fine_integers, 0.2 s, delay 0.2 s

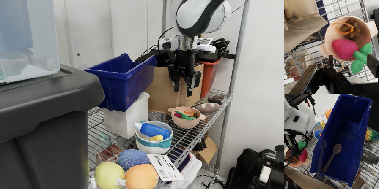R 667 -220 146, -1 -7 -100, -97 23 0, 62. Camera 350 344 380, 65 -67 -36, -73 -69 -1
66693,-21968,14604,19180,-24216,695,6203

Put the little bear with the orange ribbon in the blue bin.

64120,-23654,13201,13188,-28935,-83,6206
